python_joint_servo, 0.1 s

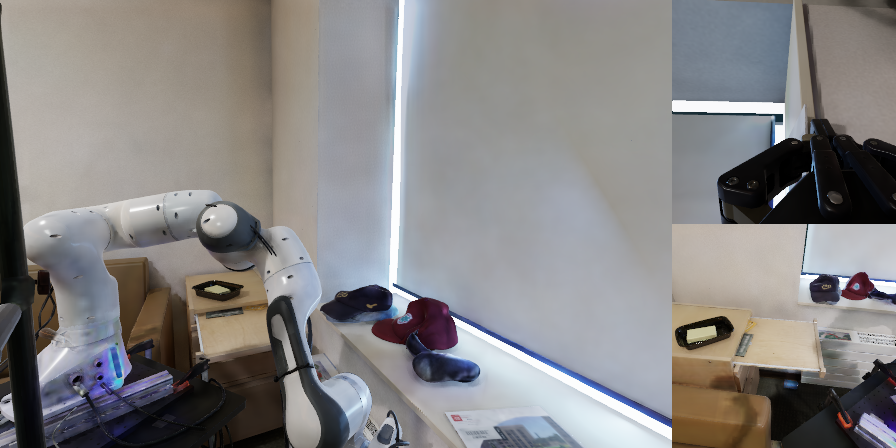R joints -55 80 -32 -78 -149 128 101, 86 -845 41, -3 -100 -3, -2 3 -100, 0. Camera -377 -814 531, 88 45 -13, 46 -89 1
arm.servo_j([-0.965, 1.388, -0.556, -1.358, -2.594, 2.240, 1.764])
arm.gripper.move(0.000)

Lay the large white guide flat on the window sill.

arm.servo_j([-0.955, 1.383, -0.555, -1.364, -2.595, 2.241, 1.759])
